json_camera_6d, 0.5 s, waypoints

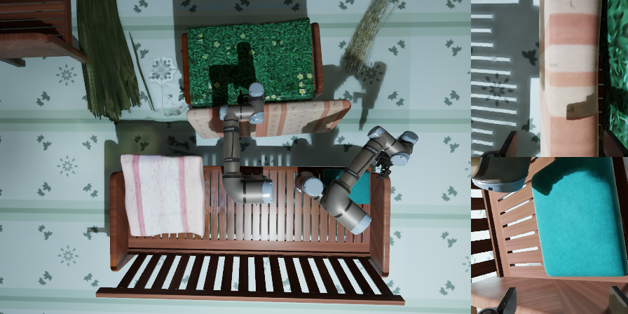R 829 90 1603, -12 61 78, 21 -76 62, 87. L 117 -283 1639, 5 15 99, -4 -99 15, 83. Camera 1898, -4 2 -100
{"right": {"position": [0.829, 0.090, 1.603], "rotation": [-0.970, -0.241, 0.038, 0.212, -0.755, 0.620], "gripper": 0.087}, "left": {"position": [0.117, -0.283, 1.639], "rotation": [-0.998, 0.047, 0.048, -0.039, -0.987, 0.154], "gripper": 0.083}}

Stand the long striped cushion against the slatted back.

{"right": {"position": [0.829, 0.090, 1.603], "rotation": [-0.970, -0.241, 0.038, 0.212, -0.755, 0.620], "gripper": 0.088}, "left": {"position": [0.195, -0.311, 1.660], "rotation": [-0.997, 0.049, 0.051, -0.042, -0.991, 0.123], "gripper": 0.084}}
